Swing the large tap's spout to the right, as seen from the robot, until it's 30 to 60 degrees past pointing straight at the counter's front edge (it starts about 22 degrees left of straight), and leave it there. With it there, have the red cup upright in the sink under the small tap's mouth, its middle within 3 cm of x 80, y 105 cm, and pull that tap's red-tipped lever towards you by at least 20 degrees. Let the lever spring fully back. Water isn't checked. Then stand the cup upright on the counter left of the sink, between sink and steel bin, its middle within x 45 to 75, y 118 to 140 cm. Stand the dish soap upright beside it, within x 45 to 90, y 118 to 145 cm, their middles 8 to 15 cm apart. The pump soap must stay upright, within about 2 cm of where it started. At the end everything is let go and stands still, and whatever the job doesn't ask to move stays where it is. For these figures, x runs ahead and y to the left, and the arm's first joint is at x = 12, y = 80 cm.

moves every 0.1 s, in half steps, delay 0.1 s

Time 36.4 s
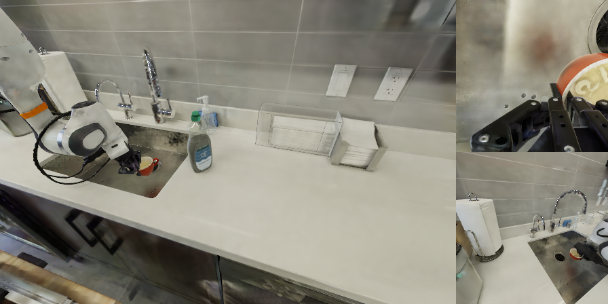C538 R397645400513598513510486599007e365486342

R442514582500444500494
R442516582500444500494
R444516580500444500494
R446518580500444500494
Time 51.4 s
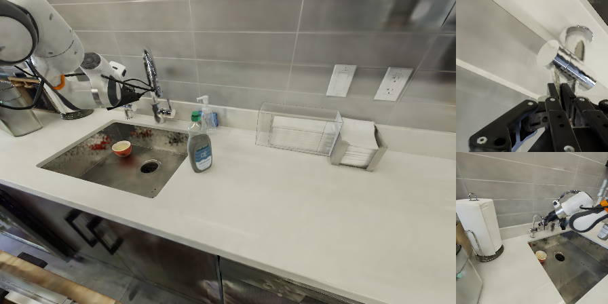C538 R366592483481570569409514461012e390500342

R511494550470528541490
R508494544480524535519
R507496540489520529519
R505496534498518524518
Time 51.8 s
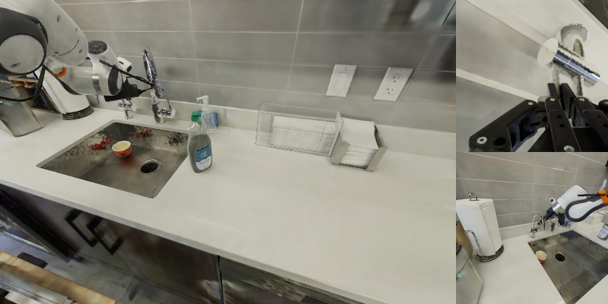C538 R366591485479576561406501466021e392502342

R512498533499514520510
R519498532501514518500
R520498530501514516500
R519498526502512514500
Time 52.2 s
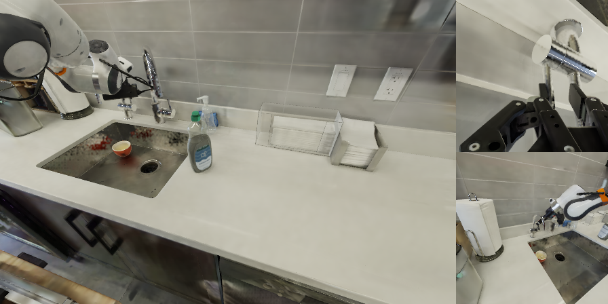C538 R366591487477576561405497468031e393504342

R518498522503508509500
R516498515501506504500
R517498509
R514498503
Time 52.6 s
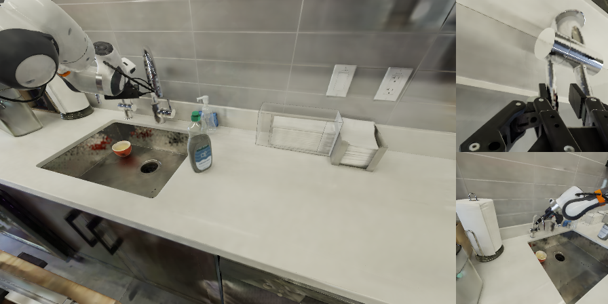C538 R367592489476574562404492472031e394507343

R516472474
R522448444
R522454419495502494500
R520466396490506493500
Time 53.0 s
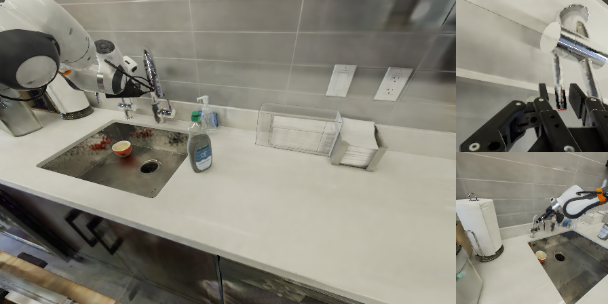C538 R369587488475573563404491473031e395504341

R509500384486510488500
R501526381485512487500
R501544381484514485500
R505548386484516485500
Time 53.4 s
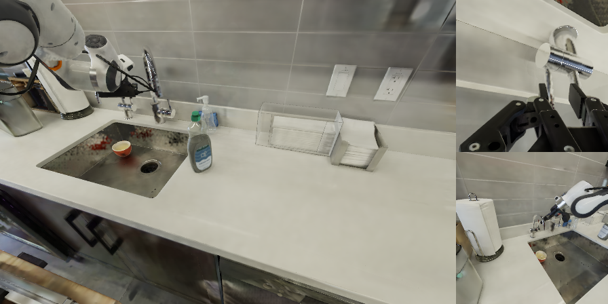C538 R369590476480578559403492478031e394494336

R506546393485518487500
R506542398485520487500
R504542408485520490500
R501544414485522492500
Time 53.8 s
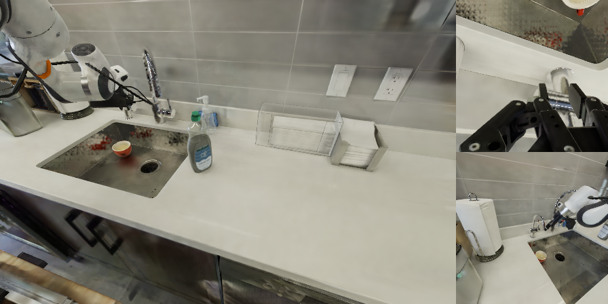C538 R369600464488584552401494487031e387488336

R498546425485524495506
R497552432484526498506
R492556442482530501500
R490560449481532504500
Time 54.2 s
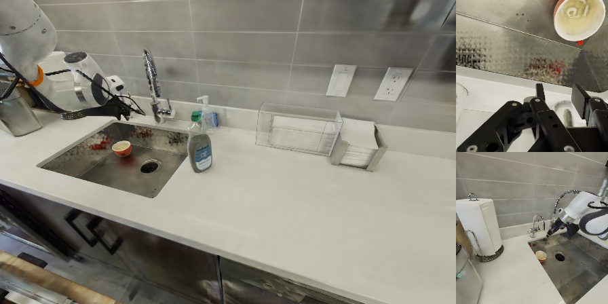C538 R367610456494589545400493500037e379486338

R489566459479534506500
R486574467477534508500
R485582475477536511500
R485588487477536511500
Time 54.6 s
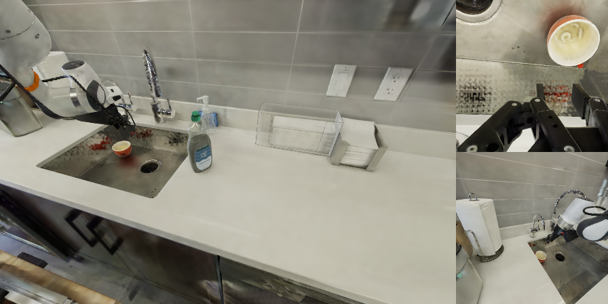C538 R364620450496594535402490518037e374489342

R493564496486526508500
R494562500486524508500
R497556500487524507500
R497554500486524505500
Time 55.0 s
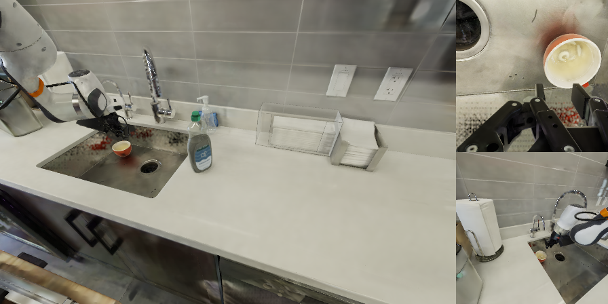C538 R361630449495596527406486532037e373494346

R497540500490518504500
R499534501491514503500
R500530500493514501500
R501528499493512501500
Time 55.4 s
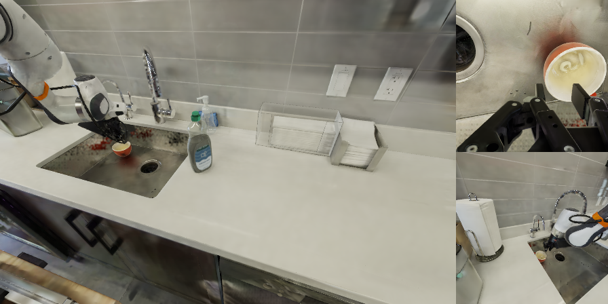C538 R359636449494597522410485540037e372499348

R501526499493512501500
R503524497493510501500
R504522499494510500500
R504522499494510500500
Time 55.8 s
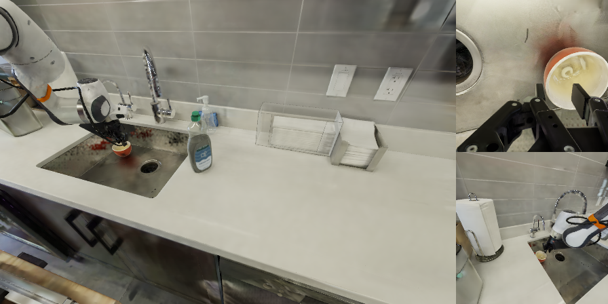C538 R358640449493598519412485545037e371501349

R503520497494508500500
R504516499496506498500
R507510499
R509504497
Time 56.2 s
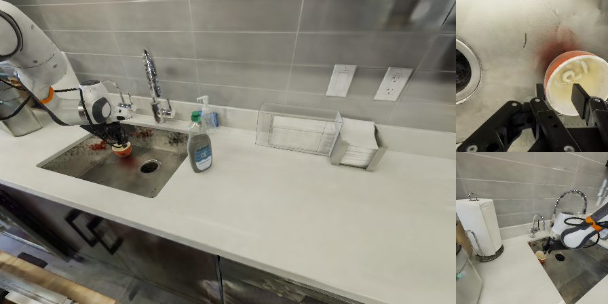C538 R357642449492598518414485548037e371503350

R509502497
R510500496
R510502496
R509500497
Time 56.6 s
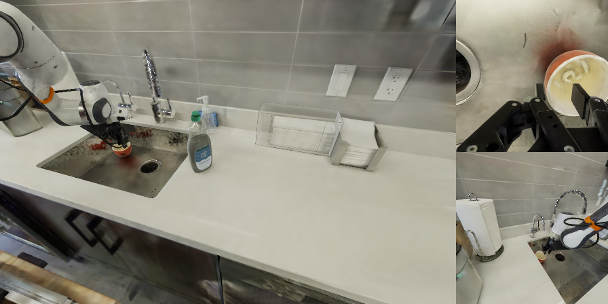C538 R358642449493598517414485549037e371504350

R506500497
R503498497
hold
R500496497
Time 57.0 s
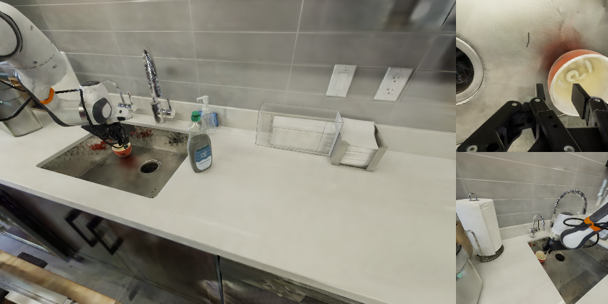C538 R359643449494598517414486549037e370503350

R500496497
R500496497
R500496497
R500496497
R500496497
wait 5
R501514504
R502528511
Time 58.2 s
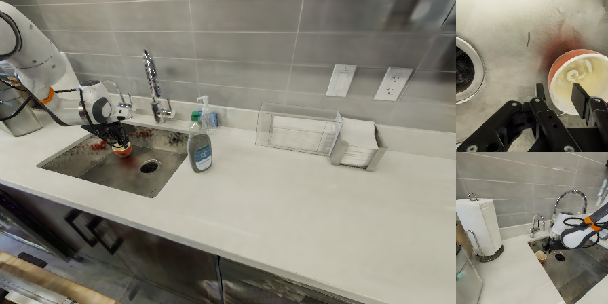C538 R359642448494598517414486549037e370504351

R505542520
R505556528
R503568533
R500578535
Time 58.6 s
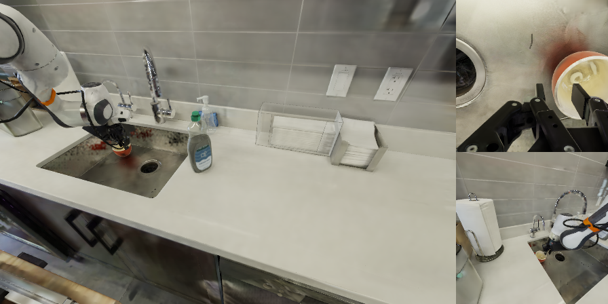C538 R359646449494599516414487549037e370506352

R498568532
R498554530
R499536528504498502464
R501524527504498502464
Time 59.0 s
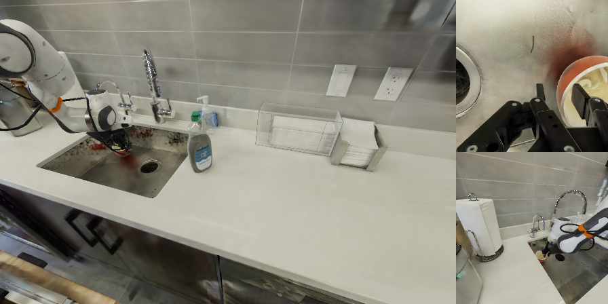C538 R359653450494599515414487550034e370512353

R501518524504498502466
R501516521503498500477
R501516518503498500486
R501518516503496500493
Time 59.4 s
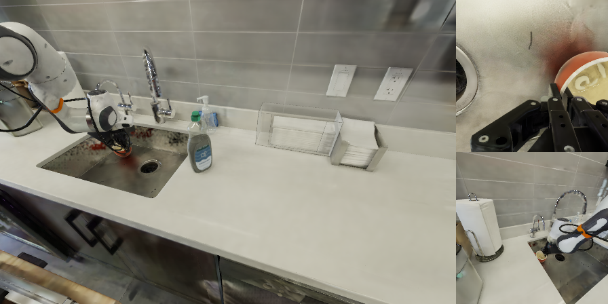C538 R359652451494598516414487550007e370513354

R500520511503496500494
R500520508501498501494
R498520504
R497520500
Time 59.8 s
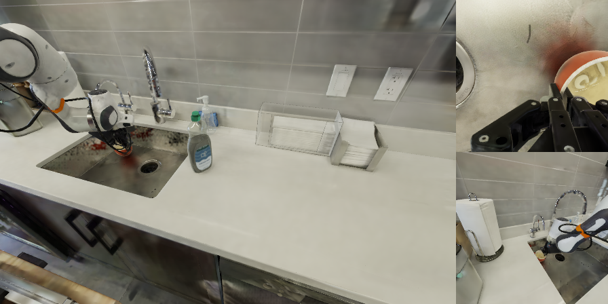C538 R360653453494598517414486549007e370514354

R496520498
R496520496
R495500494
R495480491
R493462487
R493442484
R493444484
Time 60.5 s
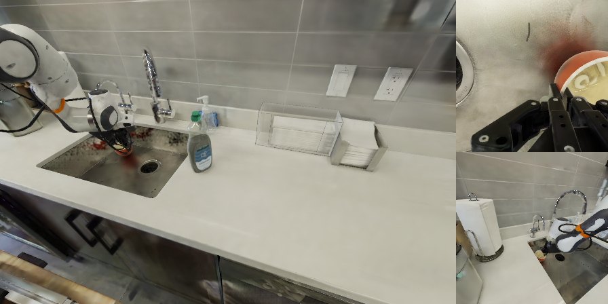C538 R360652453494598517414486549007e370514354

R493446484
R496456484
R496464484
R496468484
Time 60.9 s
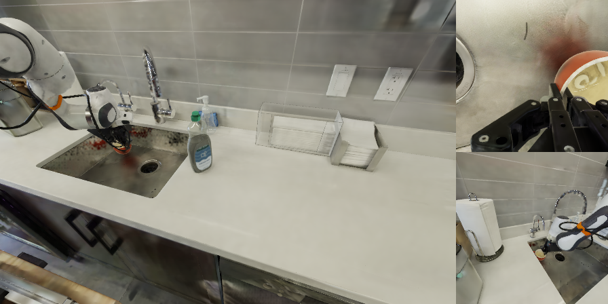C538 R359649453494598517414486549007e370511353

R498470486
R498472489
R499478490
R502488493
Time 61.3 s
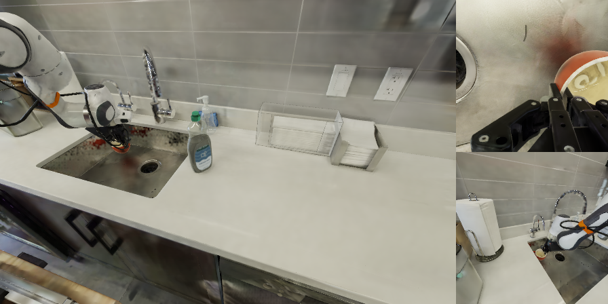C538 R359646452494598517414486549006e370508352

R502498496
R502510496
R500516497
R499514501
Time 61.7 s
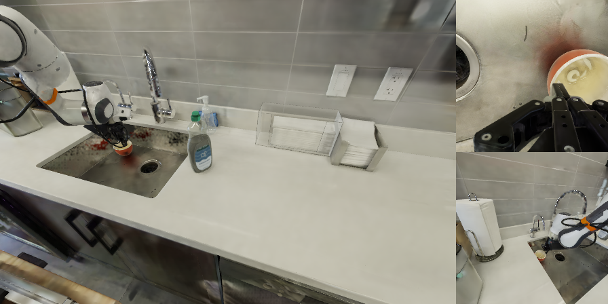C538 R359644451493598517414486549001e370506351

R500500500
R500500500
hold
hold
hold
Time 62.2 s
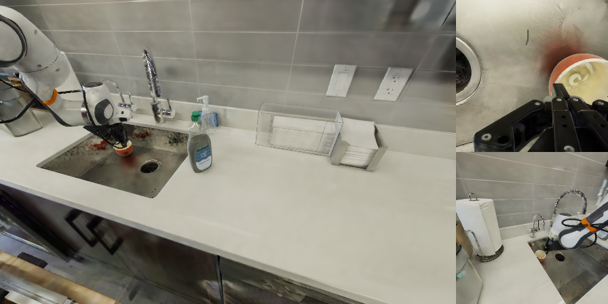C538 R359645450493598517414486549001e370506351

hold
R500498503
Re500500500
R501498501e500500500
R501500501e500500500
Re500500500
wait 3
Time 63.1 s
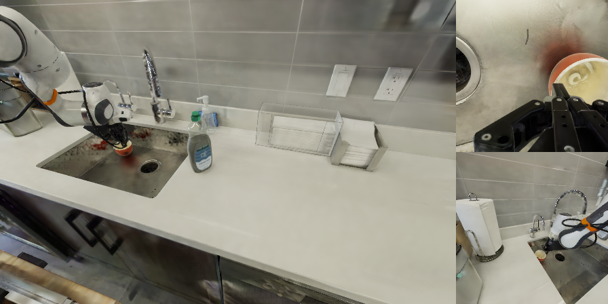C538 R359644450493598517414486549001e370506351

hold
hold
hold
R505492506499500499536
R511486512501500499536
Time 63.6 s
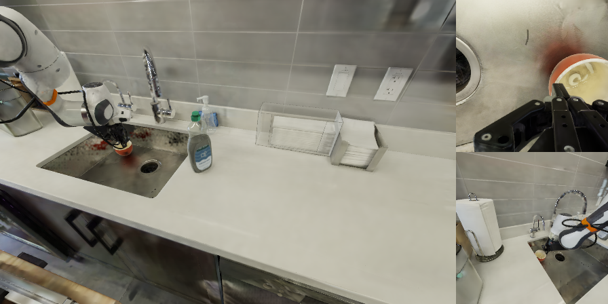C538 R359645450493598517414486549003e370506351

R511486512501500499533
R510490510500500500524
R504494507499500499514
R501498504499500499505
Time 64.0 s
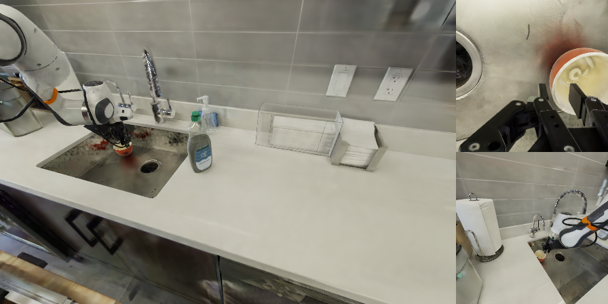C538 R360643451494598518414485549037e371505351

R498500504
R498500504
R498500504
R498500504
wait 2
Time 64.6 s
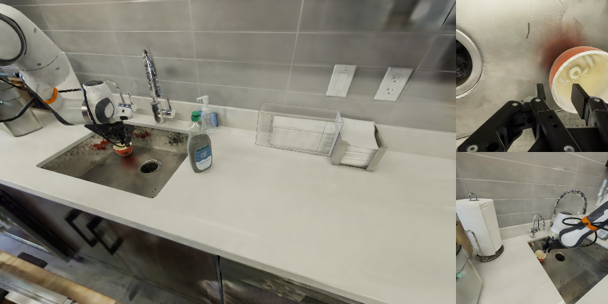C538 R360643451494598518414486549036e371505351

hold
hold
R503504500
R503504500
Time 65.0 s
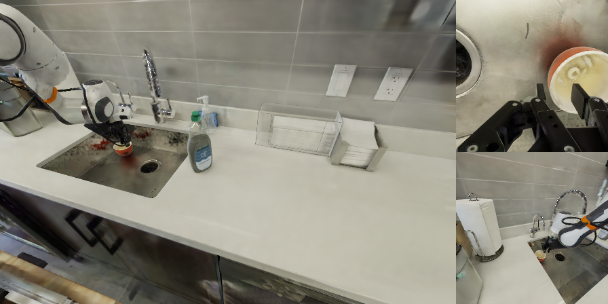C538 R360643451494598517414486548036e370505351

hold
hold
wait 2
R500528511
R501556521
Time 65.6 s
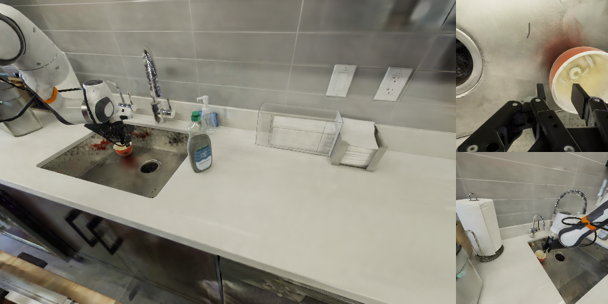C538 R360643451494598517414486548036e370507352

R499572523
R499578523
R497562520
R499540520
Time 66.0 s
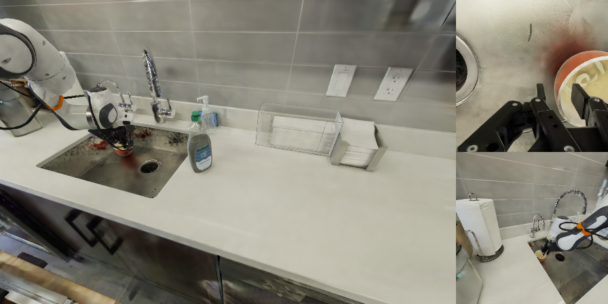C538 R360653453494599516414487549036e370513354

R499518517503500500464
R502504514503500500464
R502500511503500500467
R501498507503500500477
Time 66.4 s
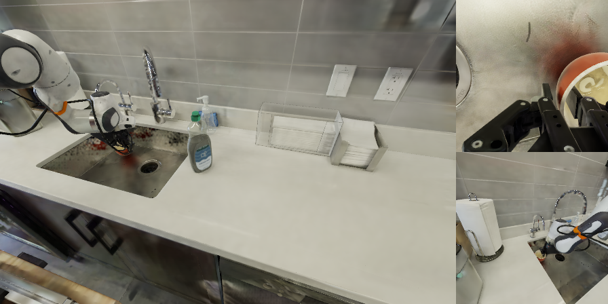C538 R360655454494598517414487549014e369517355

R501500504501498501487
R501502501501498501493
R501504499500498500493
R501504499500498500493
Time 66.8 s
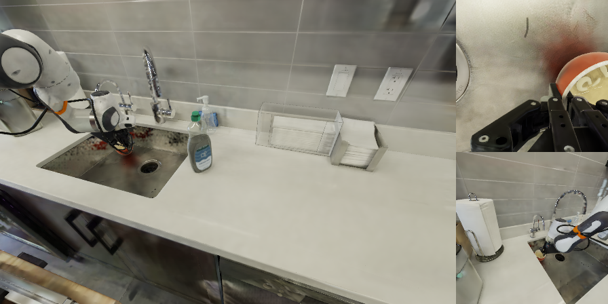C538 R360655455494598517414486549007e369518355

R501504499
R501504499
R501504499
R501504499
R500486494
R500466492
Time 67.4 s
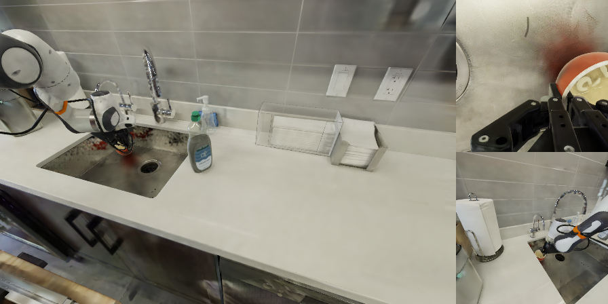C538 R360655455494598517414486549007e369517355

R498446489
R498428486
R498428486
R496434487
R495448486
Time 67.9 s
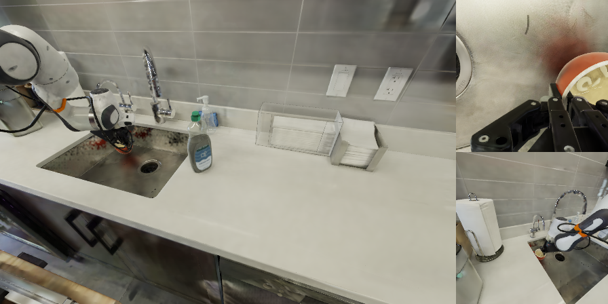C538 R360651455494598518414486548007e370515354

R493458484
R495464486
R495464489
R496466490
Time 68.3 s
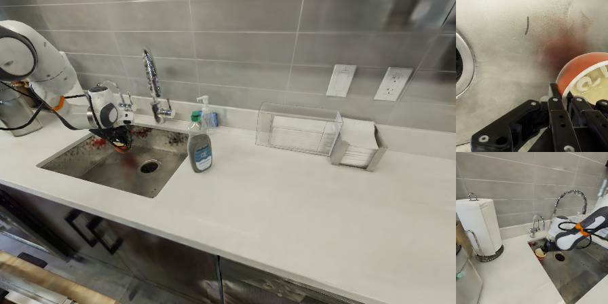C538 R360649454494598518413486548007e370512353

R499472493
R500482494
R500494497
hold
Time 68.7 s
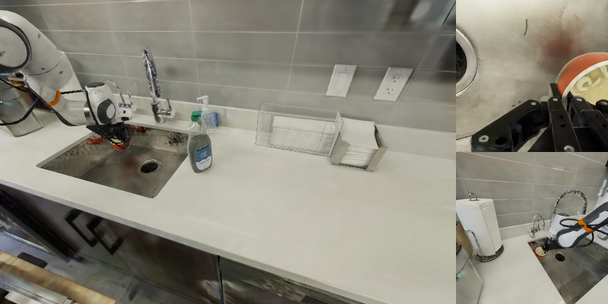C538 R360645453494598517413486548007e370509352

R499508501
R498508504
R500506506
R500504508
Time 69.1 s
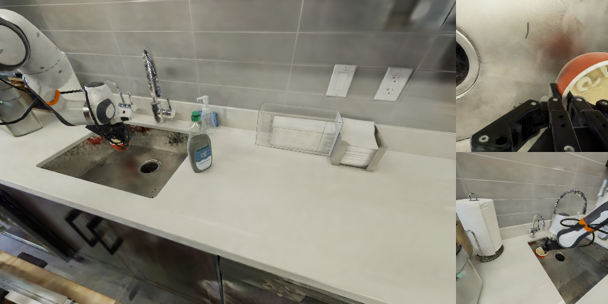C538 R360645452494598517413487548007e370508352

R500504508
R500504508
R500504508
R500504508
R493464490
R484422471
R479382451
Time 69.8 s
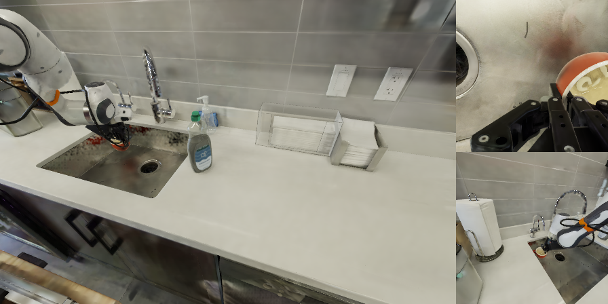C538 R359642453494598517414486549007e370504350

R475352430
R484378433
R486380420
R484382413
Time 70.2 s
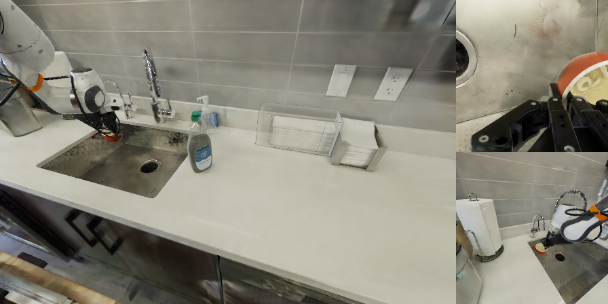C538 R355627450494598519414485548007e369493345

R476384413
R467382415
R457394425496498501494
R448408433
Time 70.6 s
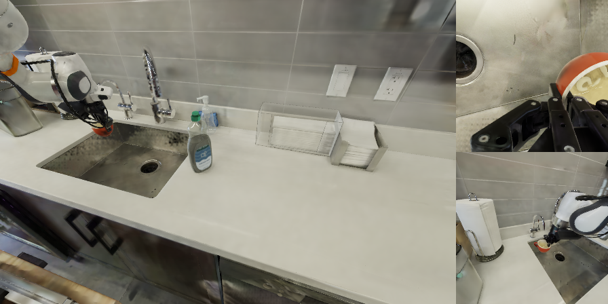C538 R349610442494598519413485547007e366480337

R439432447496496501494
R433452458497494500494
R426472474497492500494
R418486483497492500494
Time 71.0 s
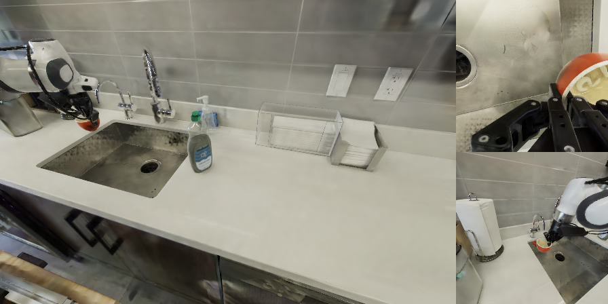C538 R340604439493598518412485544007e363475333

R415494492497492500494
R414496499497492500494
R415496509499490499494
R415500517499490499494
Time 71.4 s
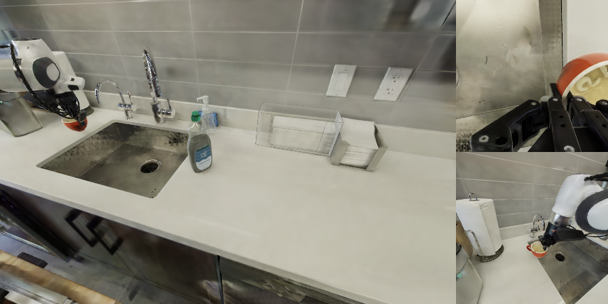C538 R327604438491598517410485540007e359475333

R414502520499490499494
R416506521499490499494
R441506519499492499494
R448510518499494499494
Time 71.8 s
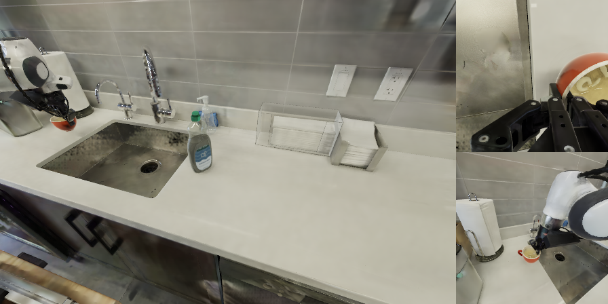C538 R314604439490598517408485535007e355477336

R456512517
R463512516499496499494
R468518513
R476522512
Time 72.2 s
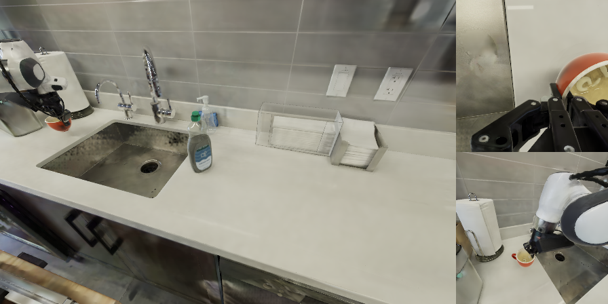C538 R308606441489598516407484533007e353480338

R483524511
R485522511
R491516511
R497514511
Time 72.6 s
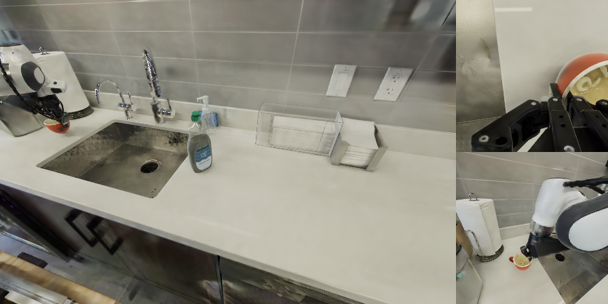C538 R305609441489598516407484533007e352483340

R501514510
R504516507
R503516506
R501514507
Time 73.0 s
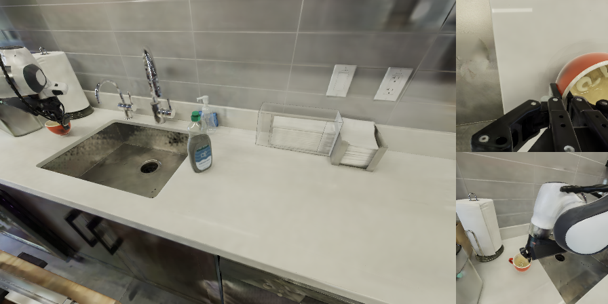C538 R305611441489598515407485533007e351484341

R500508508
R500504508
R500500508
R500500508
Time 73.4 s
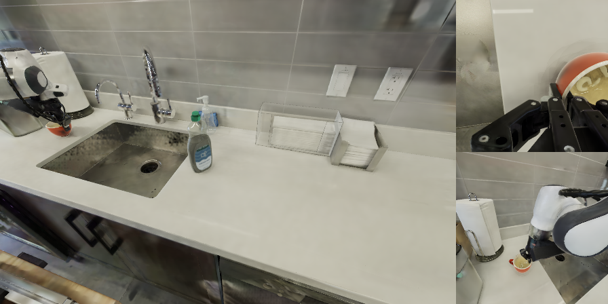C538 R305613442490598515407485533007e351485342

R501500507
R500500506
hold
hold
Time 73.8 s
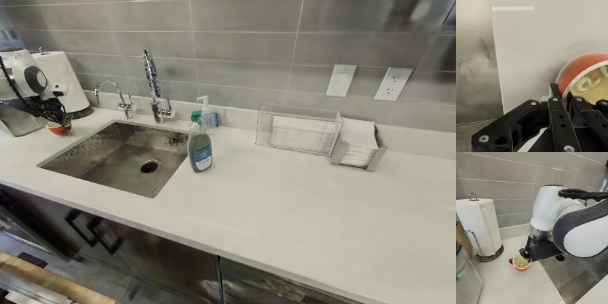C538 R305612442490598516407485533007e350485342

hold
hold
hold
R499500499500500500526
R499500499500500500526
